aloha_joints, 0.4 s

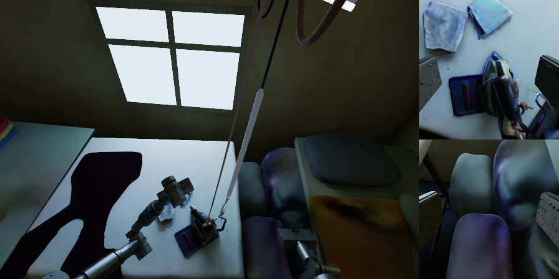R joints 60 -105 -67 -134 30 54 -10, 373 -451 114, 80 -3 -61, -1 -100 3, 78. L joints 22 120 -78 -96 -10 136 -87, 435 100 254, 28 -3 -96, 47 -86 17, 78. Camera -43 -32 1205, 67 0 -74, 2 -100 2
[0.383, 2.098, -1.353, -1.673, -0.169, 2.381, -1.527, 1.00, 1.056, -1.837, -1.172, -2.341, 0.531, 0.945, -0.178, 1.00]

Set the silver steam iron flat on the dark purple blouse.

[0.301, 2.041, -1.227, -1.507, -0.498, 2.259, -1.902, 1.00, 1.056, -1.837, -1.172, -2.341, 0.531, 0.945, -0.178, 1.00]
